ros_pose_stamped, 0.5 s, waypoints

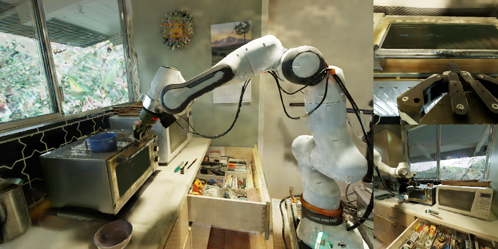R 697 103 258, 49 8 -87, -15 99 0, 2. Camera 193 758 508, 37 -90 -22, -93 -37 -5
pose: {position: {x: 0.6969, y: 0.1025, z: 0.2580}, orientation: {x: -0.071, y: 0.964, z: 0.020, w: 0.255}}
gripper: {position: 0.0022}

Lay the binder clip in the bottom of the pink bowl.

pose: {position: {x: 0.6291, y: -0.0136, z: 0.2479}, orientation: {x: -0.058, y: 0.989, z: 0.009, w: 0.137}}
gripper: {position: 0.0421}
